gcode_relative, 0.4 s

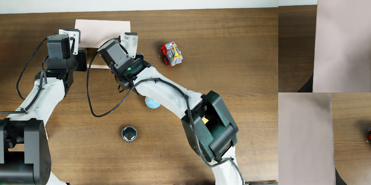R 468 45 117, 72 -5 -69, -9 -100 -2, 4. L 483 224 131, 74 -6 -66, -7 -100 1, 3. Camera 21 36 895, 37 -3 -93, -4 -100 1

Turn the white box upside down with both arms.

T1 G91 G1 X7.6 Y1.0 Z-6.6 A-1.2 B-14.3 C0.8 S0.0
T2 G91 G1 X6.3 Y1.2 Z-6.9 A-0.7 B-14.4 C0.3 S0.0
